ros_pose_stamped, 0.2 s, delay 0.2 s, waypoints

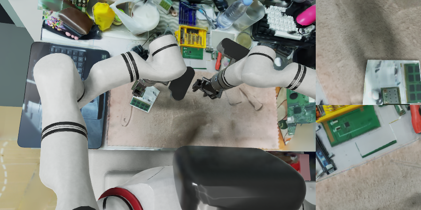R 306 -149 64, 0 0 -100, -35 -94 0, 36. L 306 72 63, 0 0 -100, -90 44 0, 37. Camera 133 201 858, 14 -24 -96, 2 -97 24
right_pose: {position: {x: 0.3062, y: -0.1488, z: 0.0642}, orientation: {x: 0.984, y: -0.179, z: 0.000, w: 0.002}}
right_gripper: {position: 0.0360}
left_pose: {position: {x: 0.3062, y: 0.0718, z: 0.0630}, orientation: {x: -0.527, y: 0.850, z: 0.001, w: 0.002}}
left_gripper: {position: 0.0366}

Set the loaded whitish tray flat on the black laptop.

right_pose: {position: {x: 0.3089, y: -0.1581, z: 0.0651}, orientation: {x: 0.983, y: -0.182, z: 0.001, w: 0.001}}
right_gripper: {position: 0.0353}
left_pose: {position: {x: 0.3093, y: 0.0641, z: 0.0630}, orientation: {x: -0.531, y: 0.847, z: 0.000, w: -0.003}}
left_gripper: {position: 0.0257}
